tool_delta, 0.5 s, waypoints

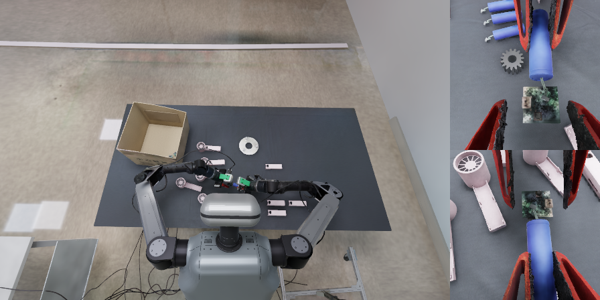R 103 1118 245, -68 71 20, 28 0 96, 19. L 38 1123 266, 67 72 -18, -27 1 -96, 46. Camera 1246, 1 92 39, 100 -2 0

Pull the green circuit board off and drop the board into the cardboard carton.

R500500500500500499481 L503502513499501500456
